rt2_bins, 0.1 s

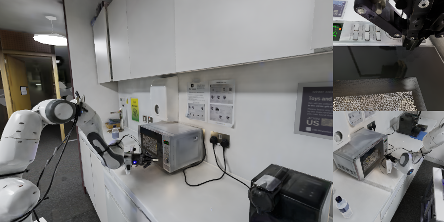R 696 -111 81, 78 -61 -15, -7 15 -99, 0. Camera -89 -780 556, 80 58 -15, 59 -81 -2

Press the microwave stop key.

0 125 119 132 122 127 131 254
